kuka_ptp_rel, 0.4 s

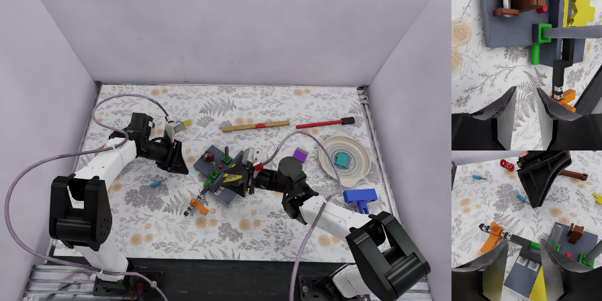R joints 32 93 39 47 -46 -2, 286 19 170, 20 98 -9, 98 -20 -4, 38. L joints -5 108 73 -41 46 16, 345 162 90, 13 -73 -68, -49 -64 59, 25. Camera -5 10 909, 46 2 -89, 2 -100 0

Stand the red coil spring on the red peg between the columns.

R: PTP_REL {A1 2.21, A2 0.40, A3 1.03, A4 0.70, A5 1.64, A6 -4.32}
R: GRIP(37.7)
L: PTP_REL {A1 4.18, A2 -0.62, A3 3.83, A4 -6.74, A5 -6.36, A6 9.50}
L: GRIP(24.2)
